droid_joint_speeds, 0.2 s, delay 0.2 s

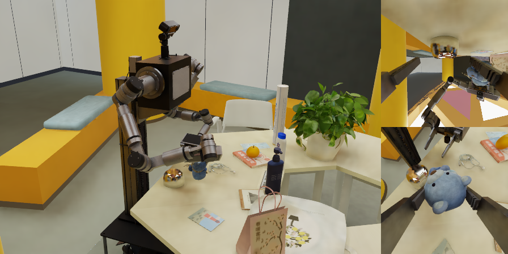R joints 134 -59 -109 -77 88 119 -86, 370 -246 158, -33 62 -71, 88 48 0, 56. L joints -59 -110 126 -115 -33 79 -102, 227 -71 81, -10 -92 -39, 99 -12 1, 92. Torso joints 623. Base. Camera 886 -1637 887, -35 87 -34, 93 37 0

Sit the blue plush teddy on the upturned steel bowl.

[-0.07, 0.01, 0.04, -0.15, 0.03, 0.00, 0.10, 0.60, 0.00, 0.00, 0.00, 0.00, 0.00, 0.00, 0.00, 0.00, 0.000, 0.000, 0.000, 0.01]
